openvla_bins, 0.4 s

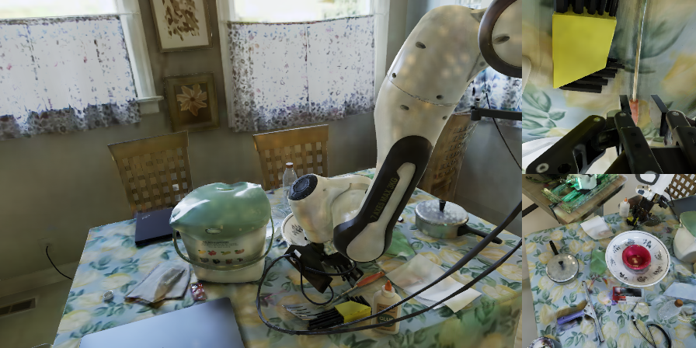R 227 272 842, 42 72 55, -50 -33 80, 25. Camera 629, -7 -93 -37

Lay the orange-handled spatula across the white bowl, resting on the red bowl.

132 138 138 128 126 127 73
